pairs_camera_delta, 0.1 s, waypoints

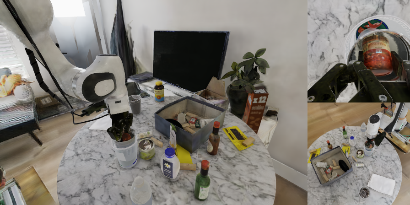R -127 153 638, 6 89 45, 43 -43 80, 45. Camera 578, -6 -88 -48

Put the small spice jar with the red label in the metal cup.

position x=+1 y=+0 z=+5 rotation rx=+0.0 ry=+0.2 rz=+0.1 grip=-40
